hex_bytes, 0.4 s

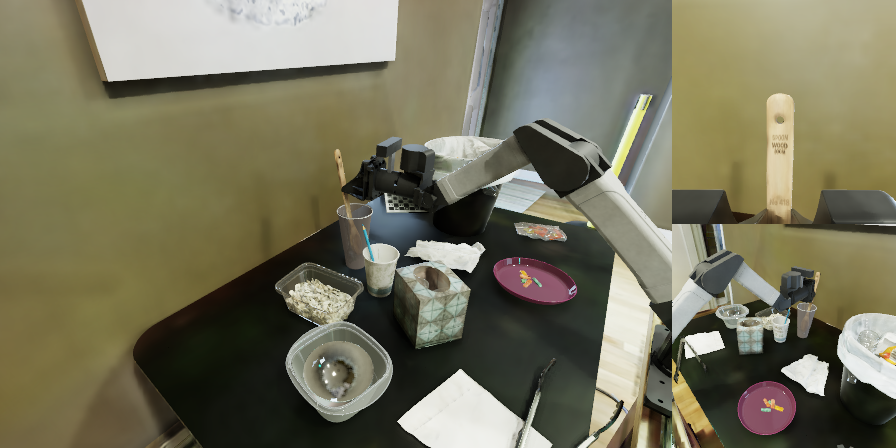R 21 315 809, -85 -4 52, 52 0 85, 17. Camera 546, -1 46 89, 100 3 0

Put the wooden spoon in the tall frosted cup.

7C67FD7FE7F67ED801FFF
